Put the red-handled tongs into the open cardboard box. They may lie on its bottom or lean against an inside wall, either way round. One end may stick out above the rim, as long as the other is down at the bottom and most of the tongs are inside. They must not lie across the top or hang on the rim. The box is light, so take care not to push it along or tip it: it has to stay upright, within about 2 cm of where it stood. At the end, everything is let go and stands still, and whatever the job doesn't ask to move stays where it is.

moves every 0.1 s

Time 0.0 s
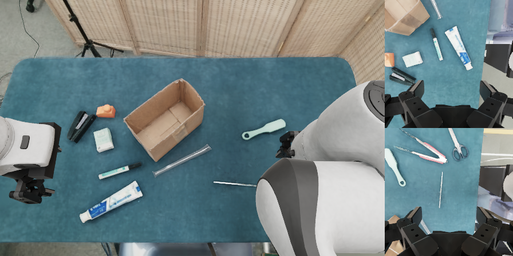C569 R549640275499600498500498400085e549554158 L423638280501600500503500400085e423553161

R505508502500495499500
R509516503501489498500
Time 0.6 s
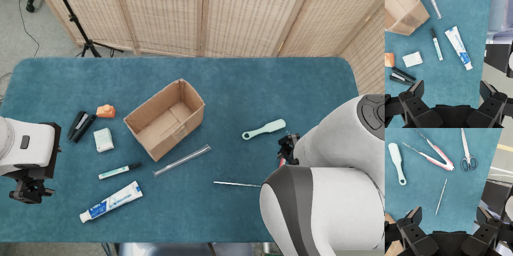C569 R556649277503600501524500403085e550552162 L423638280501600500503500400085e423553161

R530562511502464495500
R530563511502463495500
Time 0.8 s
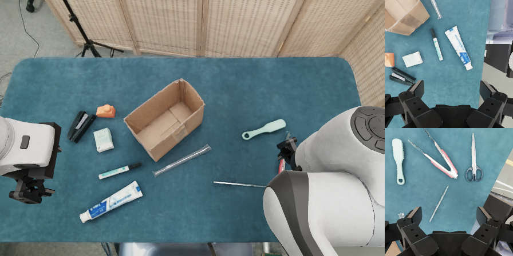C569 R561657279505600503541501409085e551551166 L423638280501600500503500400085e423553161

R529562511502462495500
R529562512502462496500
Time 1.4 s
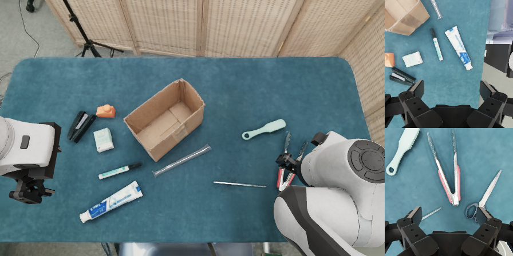C569 R573681284505599513582504443085e556546187 L423638280501600500503500400085e423553161

R517543507501478497500
R512535506500484497500
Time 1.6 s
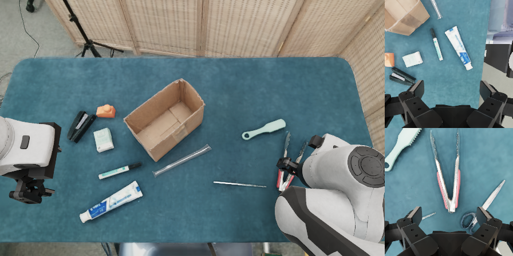C569 R576686285505599515588503452085e557546195 L423638280501600500503500400085e423553161

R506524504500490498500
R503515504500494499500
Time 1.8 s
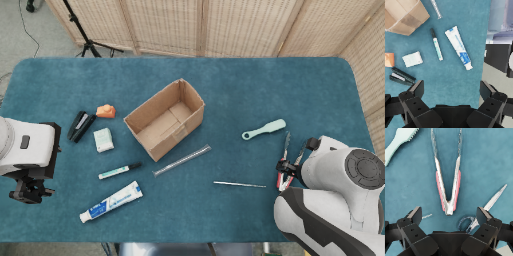C569 R577689285505599515590502456085e557546199 L423638280501600500503500400085e423553161

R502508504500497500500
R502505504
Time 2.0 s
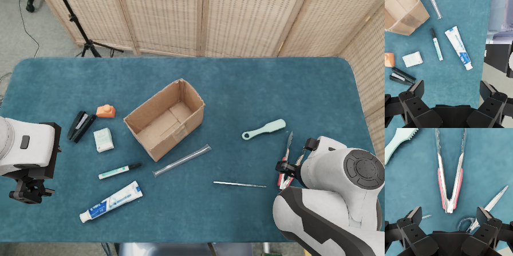C569 R577690285505599515591502458085e557546200 L423638280501600500503500400085e423553161

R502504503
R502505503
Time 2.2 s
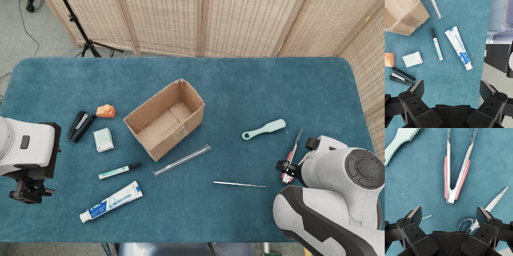C569 R577690285504599515591503458085e557546200 L423638280501600500503500400085e423553161

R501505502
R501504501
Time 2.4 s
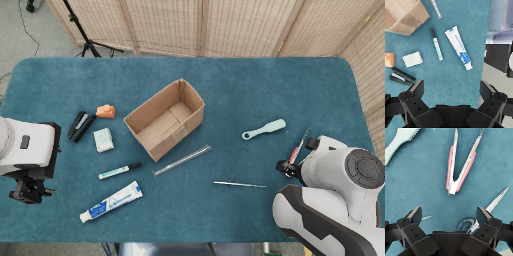C569 R577690285504599515591503458085e557546201 L423638280501600500503500400085e423553161

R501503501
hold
